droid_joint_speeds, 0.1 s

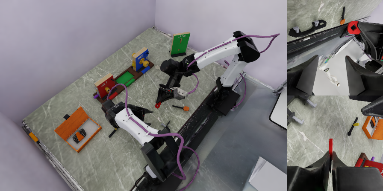R joints 44 88 53 -16 -46 -89, 207 34 132, -18 83 -53, 57 53 63, 6. L joints -8 82 57 -65 45 -29, 185 146 155, -7 -70 -71, 39 -67 63, 55. Camera -47 446 939, 36 -41 -84, -75 -67 0

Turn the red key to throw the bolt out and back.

[0.00, 0.00, 0.00, 0.00, 0.00, 0.00, 1.00, -0.04, 0.24, 0.01, -0.03, 0.17, -0.45, 0.38]
